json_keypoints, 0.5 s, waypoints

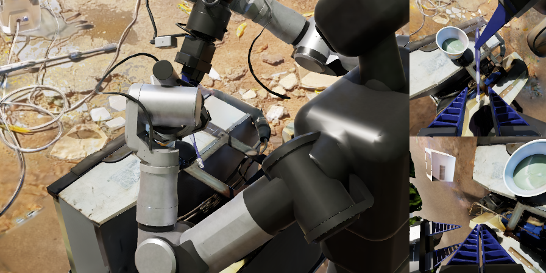R 437 69 223, -9 65 -75, 23 -72 -65, 6. L 363 123 218, 38 -55 -74, -55 -78 31, 41. Camera -329 793 1063, 51 -54 -67, -72 -69 0
{"right": {"points": [447.5, -9.3, 313.2, 434.0, 78.6, 231.6, 440.1, 59.7, 214.5]}, "left": {"points": [317.4, 189.8, 306.7, 346.1, 99.6, 226.9, 379.2, 146.9, 208.4]}}

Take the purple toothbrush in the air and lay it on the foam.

{"right": {"points": [445.1, -5.0, 313.1, 431.1, 80.1, 229.0, 435.8, 65.7, 216.0]}, "left": {"points": [319.4, 187.1, 306.6, 346.4, 96.7, 226.4, 379.6, 143.5, 207.6]}}
